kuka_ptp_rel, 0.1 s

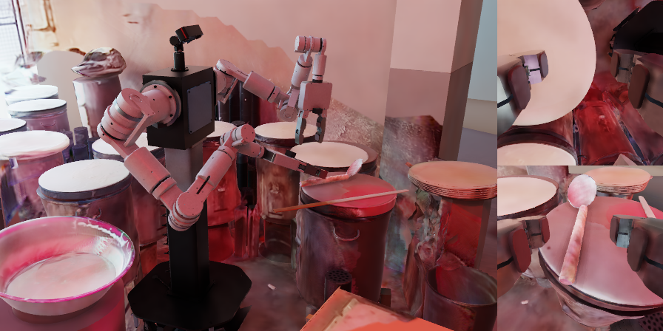R joints 140 -85 29 104 -159 60 28, 536 135 880, 59 68 -42, 76 -65 0, 101. L joints -148 -74 112 -107 -70 148 -22, 439 432 913, -8 -4 -100, -67 -74 8, 102. Camera 897 -1674 1569, -32 88 -34, 94 34 0

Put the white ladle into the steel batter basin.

R: PTP_REL {A1 0.08, A2 0.17, A3 -0.03, A4 -0.08, A5 0.31, A6 -0.16, A7 -0.21}
R: GRIP(100.3)
